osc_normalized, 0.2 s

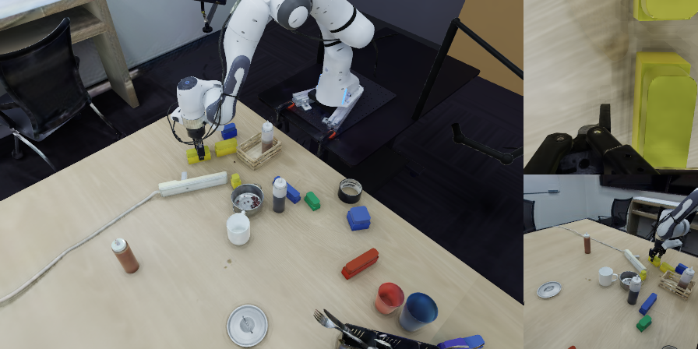R 601 -166 36, -1 -1 -100, 37 93 -1, 66. Camera 1091 795 1122, -42 -49 -76, -76 65 0

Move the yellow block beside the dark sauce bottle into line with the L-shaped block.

[0.002, -0.003, -0.001, 0.000, 0.000, 0.000, -0.50]
